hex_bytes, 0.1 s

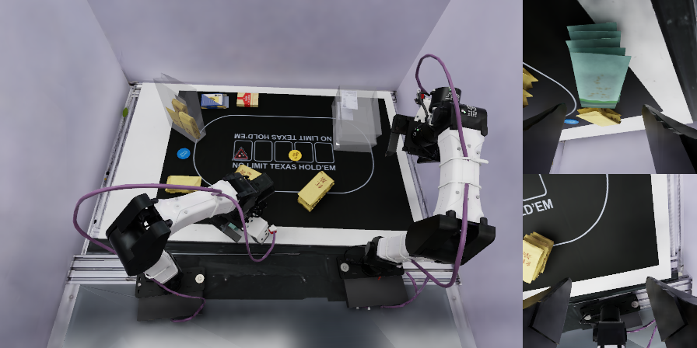R 421 681 438, 9 91 40, 97 1 -23, 86. L -89 848 325, -13 99 10, -55 2 -84, 86. Camera 933, 2 88 48, 100 -2 0

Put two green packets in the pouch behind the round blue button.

8008008008008008000008058188467E37F881F011
